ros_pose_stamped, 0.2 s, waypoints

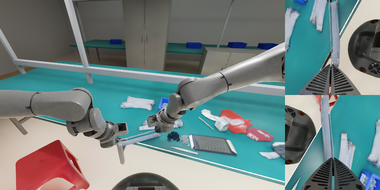R 347 -66 52, 38 16 -91, 89 21 41, 1. L 279 163 51, 44 -7 -89, -88 -22 -42, 1. Base. Camera -116 24 604, 84 -1 -55, -1 -100 0
right_pose: {position: {x: 0.3467, y: -0.0664, z: 0.0518}, orientation: {x: 0.600, y: 0.771, z: 0.186, w: 0.104}}
right_gripper: {position: 0.0012}
left_pose: {position: {x: 0.2793, y: 0.1625, z: 0.0509}, orientation: {x: -0.754, y: 0.616, z: -0.199, w: 0.114}}
left_gripper: {position: 0.0010}
base: {forward: 0.0000, left: 0.0000, turn_left: 0.000}

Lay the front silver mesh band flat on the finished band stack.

right_pose: {position: {x: 0.3424, y: -0.0646, z: 0.0459}, orientation: {x: 0.598, y: 0.773, z: 0.187, w: 0.103}}
right_gripper: {position: 0.0000}
left_pose: {position: {x: 0.2725, y: 0.1642, z: 0.0437}, orientation: {x: -0.755, y: 0.616, z: -0.196, w: 0.110}}
left_gripper: {position: 0.0000}
